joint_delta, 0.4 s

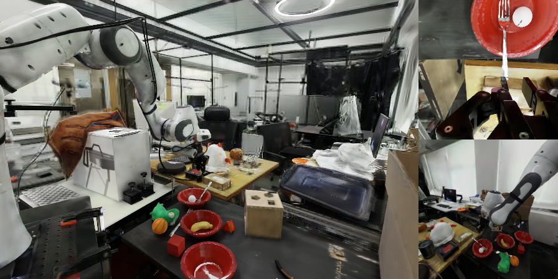R joints 22 52 -2 -95 -3 167 6, 704 267 195, 32 10 -94, -29 96 0, 26. Camera 164 -563 564, 57 80 -21, 82 -58 1

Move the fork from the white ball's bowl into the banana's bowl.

R484637518687496450469501
